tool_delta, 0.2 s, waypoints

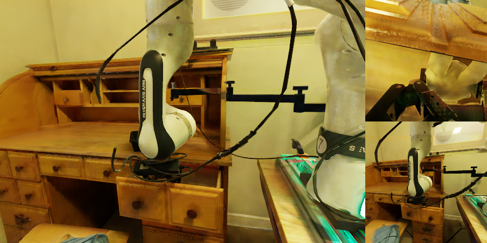R -74 382 600, 7 98 17, -100 6 7, 52. Camera 266, 0 20 98, 100 3 0

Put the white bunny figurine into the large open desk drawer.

R495495510500496500460
